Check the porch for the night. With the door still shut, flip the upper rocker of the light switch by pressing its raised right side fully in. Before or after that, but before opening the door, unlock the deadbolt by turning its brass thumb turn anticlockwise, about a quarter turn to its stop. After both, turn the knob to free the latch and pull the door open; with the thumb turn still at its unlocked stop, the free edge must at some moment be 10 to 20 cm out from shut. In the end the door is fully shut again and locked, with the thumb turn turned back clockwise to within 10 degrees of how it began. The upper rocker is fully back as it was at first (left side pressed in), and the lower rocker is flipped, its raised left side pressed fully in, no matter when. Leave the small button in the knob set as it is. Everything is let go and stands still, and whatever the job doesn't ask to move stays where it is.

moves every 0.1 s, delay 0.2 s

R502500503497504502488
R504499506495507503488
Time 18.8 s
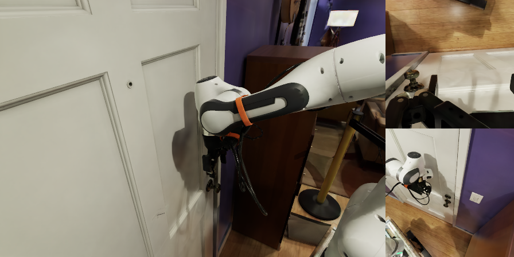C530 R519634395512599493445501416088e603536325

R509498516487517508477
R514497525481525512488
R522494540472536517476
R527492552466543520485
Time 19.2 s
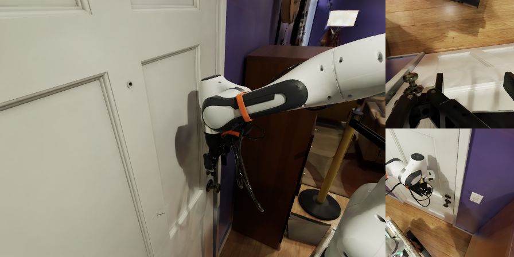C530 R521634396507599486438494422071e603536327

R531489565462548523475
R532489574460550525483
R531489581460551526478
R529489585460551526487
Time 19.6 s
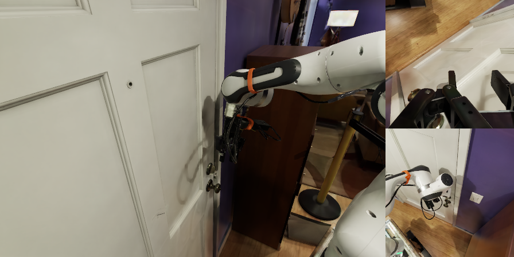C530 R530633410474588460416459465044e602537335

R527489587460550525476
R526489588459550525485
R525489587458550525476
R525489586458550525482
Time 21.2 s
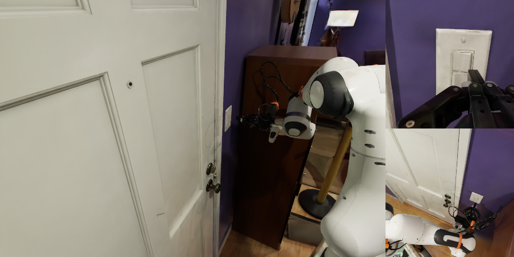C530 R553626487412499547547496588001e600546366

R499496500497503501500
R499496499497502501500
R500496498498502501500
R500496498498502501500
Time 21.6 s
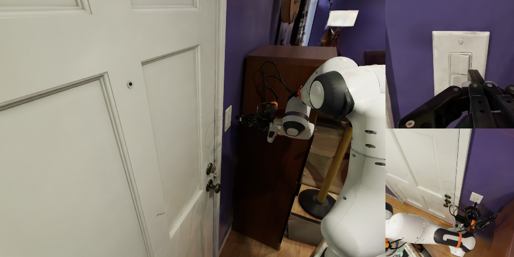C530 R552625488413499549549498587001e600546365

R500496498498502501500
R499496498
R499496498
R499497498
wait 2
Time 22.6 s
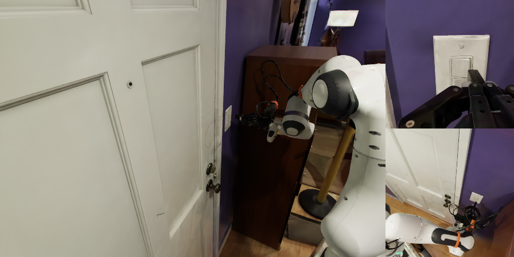C530 R552624487414499551551500586001e600545363

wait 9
R498501502
R496501503
R491501506
R486501509
R486502510
R487503509
R491503508
R495503507
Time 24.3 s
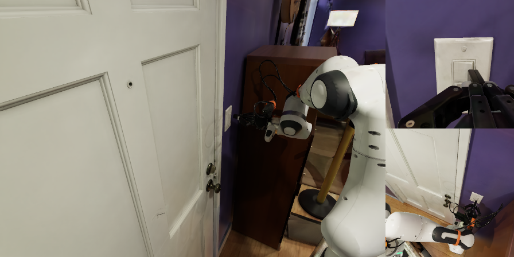C530 R549624488414499550550500586001e599546364

R497502506
R498502505
R499502504
R499502504
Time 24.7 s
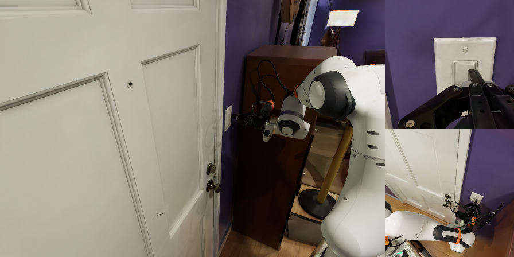C530 R548624489414499550550500586001e599546365

R496502505
R494501506
R492501506
R492501506
R492501506
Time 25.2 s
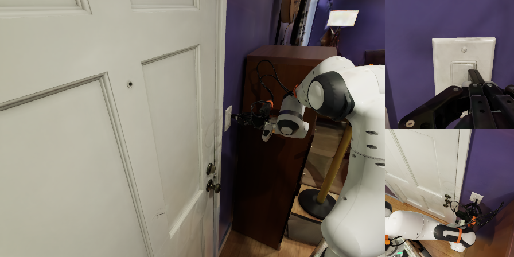C530 R547624490414499551551500586001e598546365

R491501505
R491501504
R493501503
R494501503
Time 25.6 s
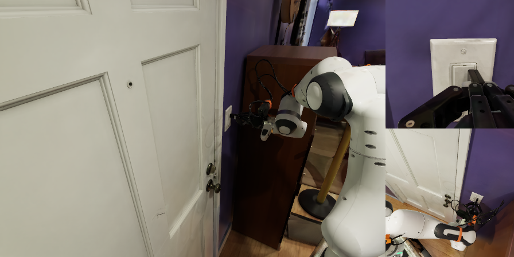C530 R546624491414499551551499586001e598547366

R494501503
R494501503
R494501503
R494501503
R494501503
R498502500
R501503497
R508508488499499500500
R514513479498499501500
R514524463494499503514
R512530449491499505508
R500537434487499509516
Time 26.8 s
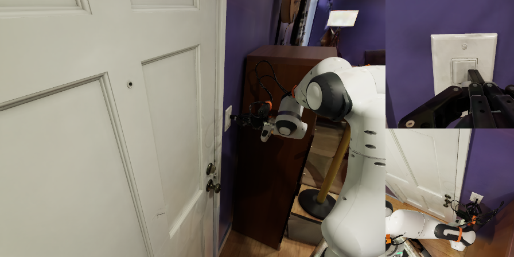C530 R547627490414500551551501586002e598547366

R489540425485499512507
R480541420482499514520
R474542419481500516511
R472542420480500516520
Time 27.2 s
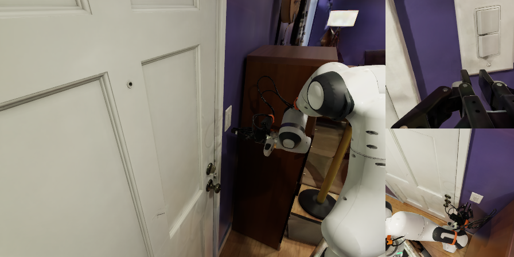C530 R546641475414503551551516585019e598546365

R471543422479500516511
R472544427479500516520
R472544431480500516511
R472538445483501514515
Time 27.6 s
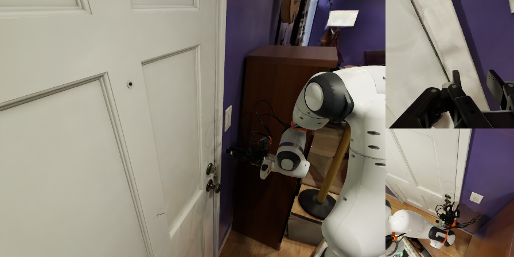C530 R537657453414502550547539579040e595547366

R471533457485501512508
R470520477490501509507
R470510492494500507500
R473501504497500506500
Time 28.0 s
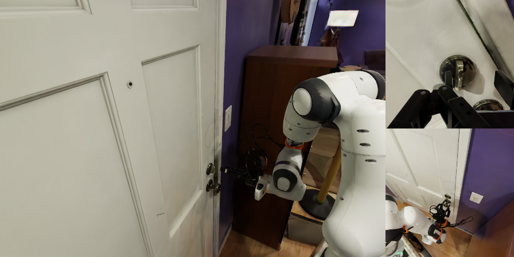C530 R528670437414503551543557570056e590552372

R476496511499500505500
R482495511500500504500
R487496509
R492497505
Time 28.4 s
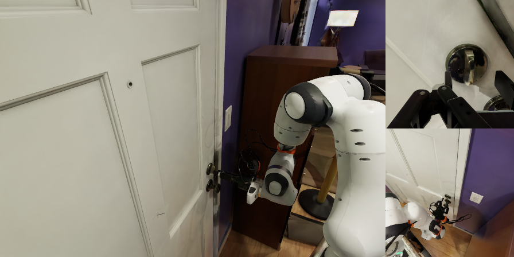C530 R520672437414501551541561568057e586554374

R495498503
R497498501499500501464
R498498500499500501464
R498498500499500501466
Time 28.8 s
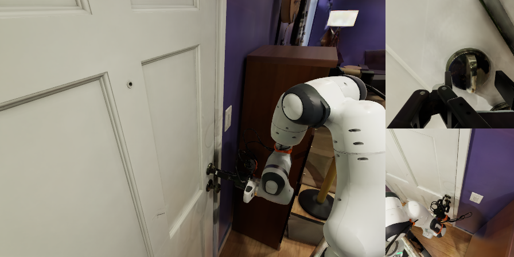C530 R518672438414500551540561568056e585555375

R498498500499500501476
R498498500499500501485
R499498500499500501495
hold
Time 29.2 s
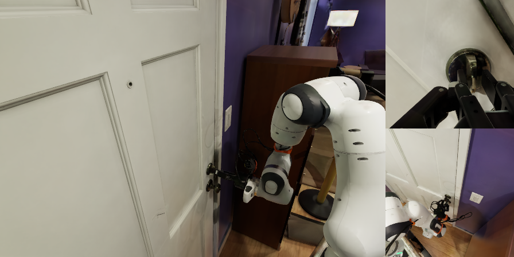C530 R517672438414500551540561568023e585555375

hold
hold
hold
hold
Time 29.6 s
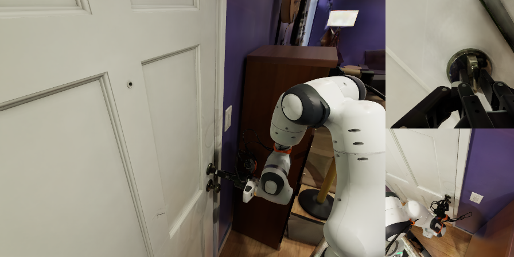C530 R517672438414500551540562567021e585555375

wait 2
R500498500500500500480
R500498500500500500480
R500498500506500496482
R500499500512500493491
R500499500527500484491
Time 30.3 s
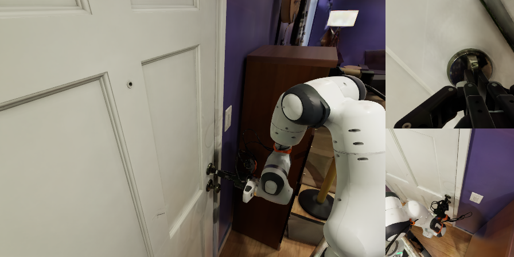C530 R517672438414500551540562567009e585555375

R500499500540500477491
R501499500551500471491
R501499500557500467491
R501499500560500466491
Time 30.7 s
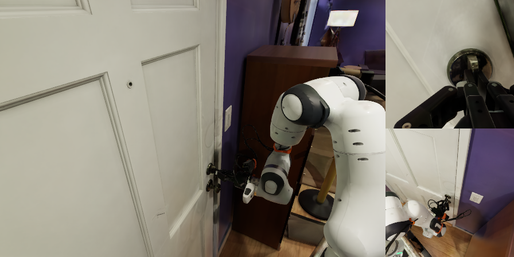C530 R517672439414500551547538580009e584555375

R501499499561500465491
R501499499560500466491
R501499499558500467491
R501499499548500474491
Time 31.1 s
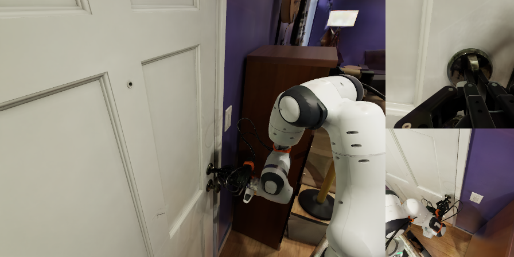C530 R518672439413500550548473583009e582555373

R501499498538500480491
R501499498524500488491
R501499498515500493491
R501499498509500497491
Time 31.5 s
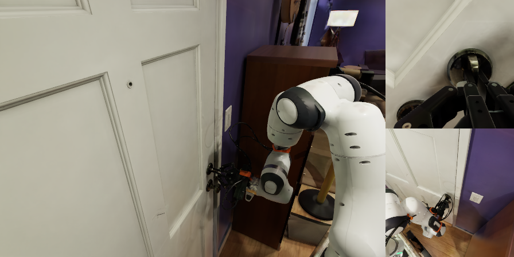C530 R518672440413501550535430562009e580555372

R501499498507500498491
R501499498506500498491
R501499498505500499491
R501500498504500499491
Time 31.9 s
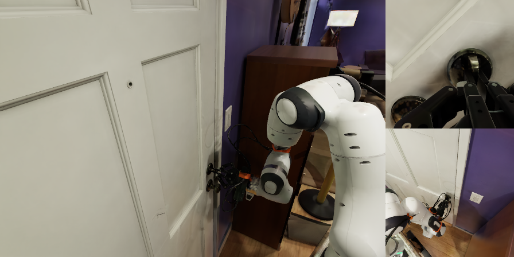C530 R518672440413501550533425557009e580555372

R501500498504500499491
R501500498503499500491
R501500498
hold
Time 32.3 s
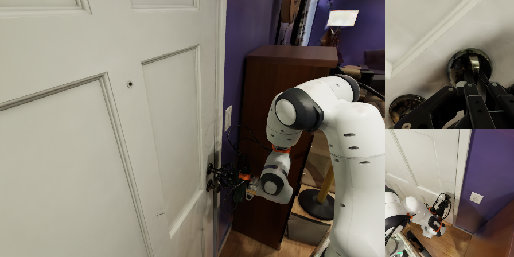C530 R518672440414500550532423555010e579555372

R503500497500499500526
R506500495500499500526
R509501493498499501531
R512503491496499501522
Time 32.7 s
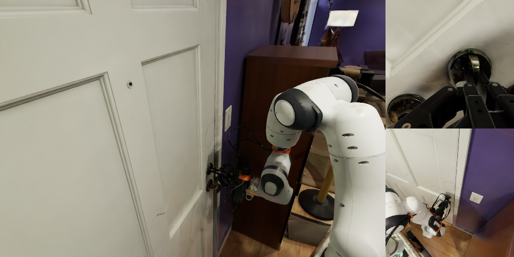C530 R518672440414499550532421553015e579556373

R518509487493499502525
R522514484492498503516
R526527483491498504526
R528539483491499504521
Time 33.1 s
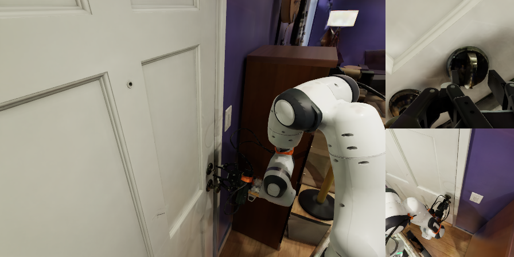C530 R521672438414498551532421552044e579556373

R524554487491499504522
R519565489493499503513
R507564495494498503516
R496560502495497503509
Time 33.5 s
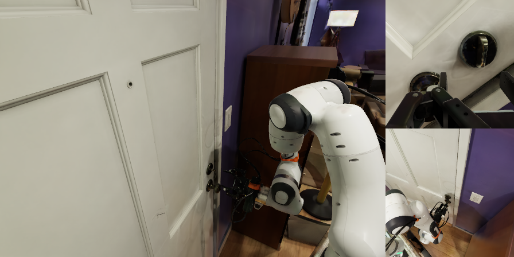C530 R528681433414499552534424555071e578562380

R484545509495497503507
R476532515496497503500
R474518518496499503500
R475511519496500503500
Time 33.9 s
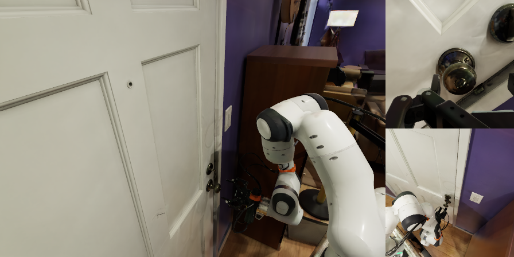C530 R529696432414500550533424556084e574576389

R481508515495500502500
R486509512494500501500
R492510509493500500500
R495510507493501500500
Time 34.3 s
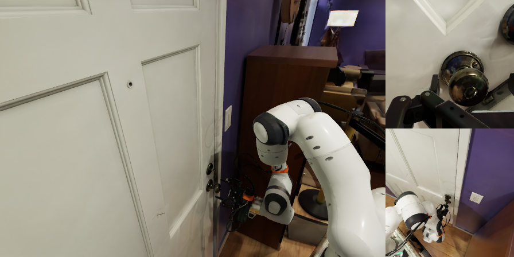C530 R522697436413496549534424555085e572579390

R497510505493501500500
R497510505493501500500
R498510504493500500476
R498510504493500500476
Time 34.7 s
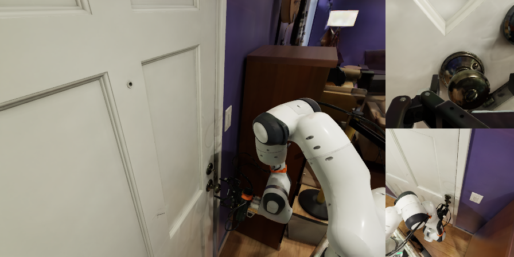C530 R521697437413496549534424554085e572579390

R498508504493500501478
R500505504495501501488
R501503503497501501500
R501501502
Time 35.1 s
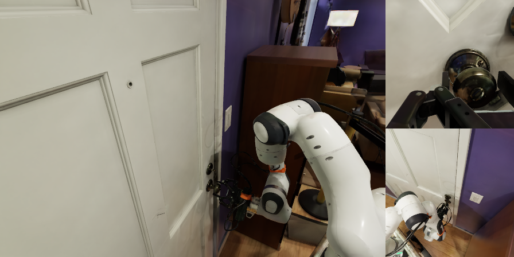C530 R520699437413499549534426558062e572579390

hold
hold
hold
hold
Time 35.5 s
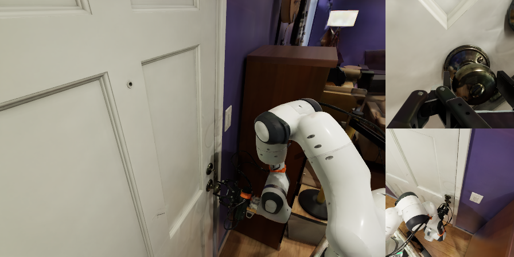C530 R521700438414499550535427559060e573580391

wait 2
R500500499500499500460
R500500499500499500460
R499500499500499500460
R499499500500499500460
R499499500495499503460
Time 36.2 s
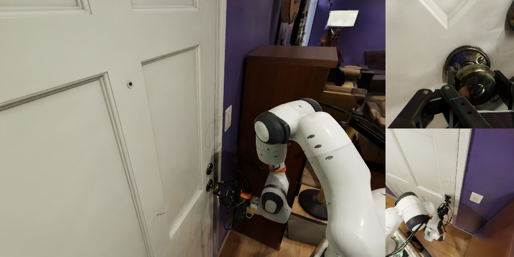C530 R521700438414499550535427559052e573580391

R499499500490499505460
R499499500478499512490
R499499500468499518490
R499499500459499524490
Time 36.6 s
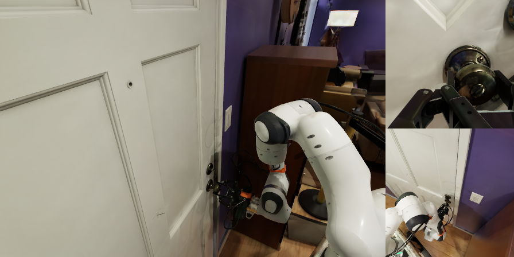C530 R521700438414499550537432563052e574580391

R499499500453500527490
R499499500452500528490
R499499500452500527490
R499499500461500522490
